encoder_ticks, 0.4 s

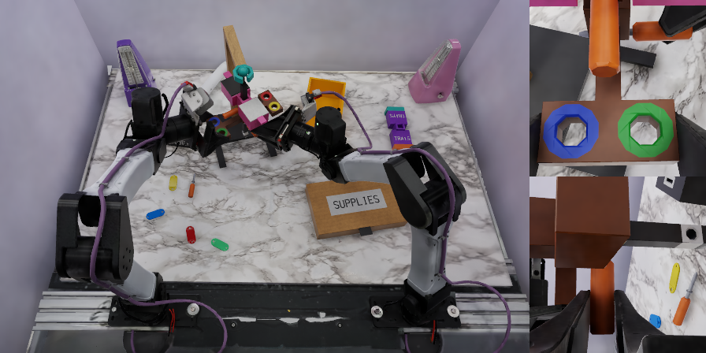R joints 31 115 63 46 -26 72, 407 68 160, 53 84 -9, 15 -20 -97, 12. L joints -2 86 54 8 52 22, 396 165 184, 52 -81 -28, -85 -53 -4, 70. Camera -175 60 936, 50 -1 -87, 0 -100 1
2403,3360,2770,2572,1750,2873,12,2023,3028,2665,2139,2638,2298,70

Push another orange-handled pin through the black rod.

2404,3352,2764,2563,1750,2871,53,2022,3028,2658,2131,2639,2290,58
